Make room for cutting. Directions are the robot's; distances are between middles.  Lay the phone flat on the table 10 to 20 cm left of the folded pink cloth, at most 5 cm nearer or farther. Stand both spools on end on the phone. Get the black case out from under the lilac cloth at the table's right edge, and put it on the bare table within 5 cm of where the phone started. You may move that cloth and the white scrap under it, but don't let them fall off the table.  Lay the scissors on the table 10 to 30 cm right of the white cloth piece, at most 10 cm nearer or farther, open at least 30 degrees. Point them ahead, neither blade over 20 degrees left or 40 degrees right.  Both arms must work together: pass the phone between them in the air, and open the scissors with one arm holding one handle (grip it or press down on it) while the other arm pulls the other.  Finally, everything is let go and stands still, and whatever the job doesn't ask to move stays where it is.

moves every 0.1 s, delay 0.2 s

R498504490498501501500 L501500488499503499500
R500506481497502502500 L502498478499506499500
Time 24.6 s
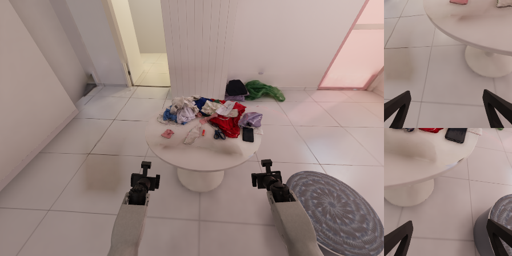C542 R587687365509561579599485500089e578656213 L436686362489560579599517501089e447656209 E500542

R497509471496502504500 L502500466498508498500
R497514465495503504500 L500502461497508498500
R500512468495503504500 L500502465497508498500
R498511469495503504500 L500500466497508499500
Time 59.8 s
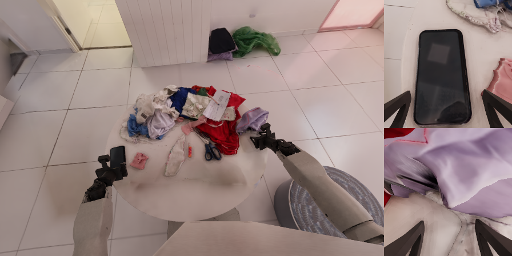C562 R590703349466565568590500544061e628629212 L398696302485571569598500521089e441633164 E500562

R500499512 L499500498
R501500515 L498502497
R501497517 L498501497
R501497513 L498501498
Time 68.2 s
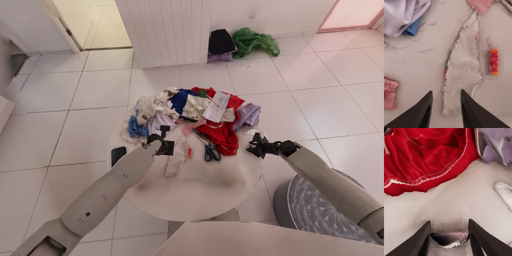C562 R575714333442573537553500585045e635626220 L463687319505596528599498489035e397631216 E500562

R499502499500499500515 L510500517484492507500e461367669
R499502499500500500512 L510504515480491508500e474367671
L517511514474489509500e493364681
L519513519469486511500e510366684
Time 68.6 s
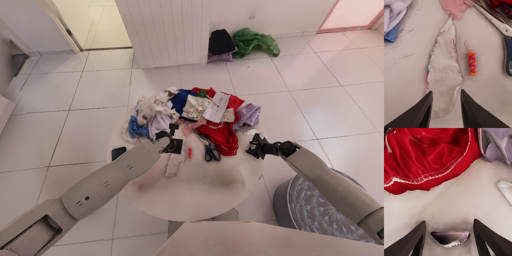C562 R575715332442573536553500585058e635626220 L475686321511596526598494484035e392624231 E500562

L516516521469486512500e520374671
L505512524470485515500e524373659
R499489499 L504523528471484516500e540387648
R499479499 L504539531471484517500e550410636
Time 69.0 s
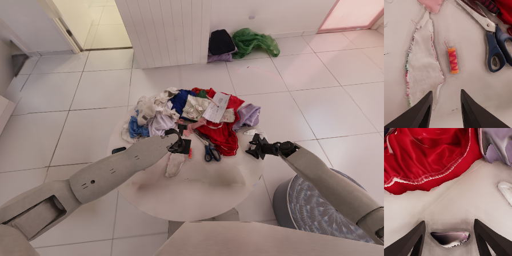C561 R577714333441572536552501585059e636624221 L487686320515597517598489482035e394616246 E500562

R499474500 L502551533473484518500e554431622
R501472499500496497460 L499565534477485518500e559455604
R503473499498494494460 L498568535482487517500e560473585
R505480500499496494474 L495557535487489515500e553481567
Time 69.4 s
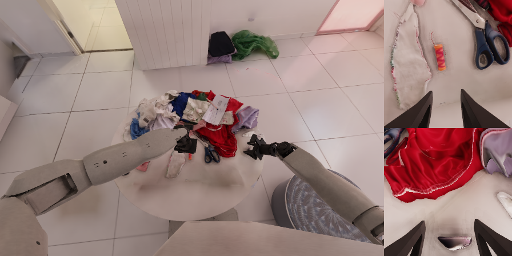C562 R574715330441573535552501585052e635626218 L493694318513599505598487485035e398613259 E500562

R501483500498492492494 L495539533492491512500e543485551
R497484498496488489500 L497517531497494508500e529488534
R496480500496486487500e508488520 L503498522501498503500
R499476506498488488500 L507492509
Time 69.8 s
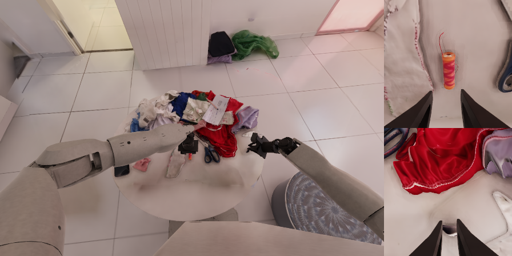C562 R575711327446580526543500590017e639622220 L492712322500599490600500496035e409609274 E500562

R501482506499493492500 L502498501
R501486504499494493500 L501500498
R500489501498493493500 L501500498
R499491497497493493500 L501500498
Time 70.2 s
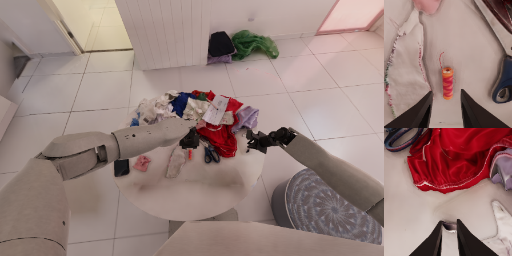C562 R574704329455588516529497596017e641619227 L493710327499600492600500497035e413608278 E500562

R500488501499494494500
R501487503499494494500
R501487503499494494500
R501489503499496495500
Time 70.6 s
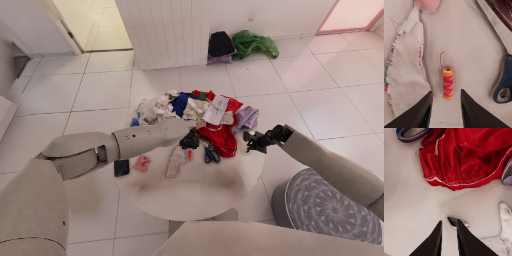C562 R573703326462592508520500598017e642617231 L493711327499600491600501497035e413608278 E500562

R501492502500498498500
R502496502
R503498501
R502498500
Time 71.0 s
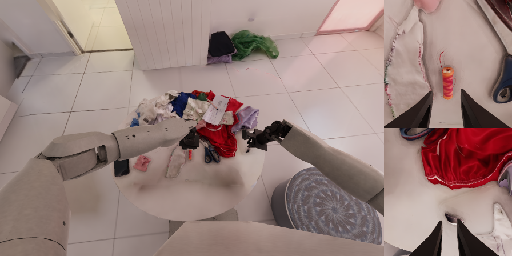C562 R573700327466594505515500599017e642615234 L493711327499600491600501497035e413608278 E500562

R502498500
R502498500
R501498500
hold
R499498500
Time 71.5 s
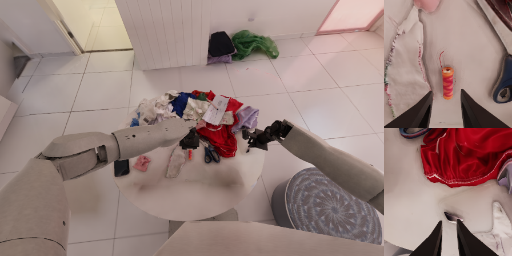C562 R573700327467594505515500599017e643615234 L493711327499600491600501497035e413608278 E500562

hold
L501507497
L501514495
L500514494e504514488
L501512496e505515488
L501512495
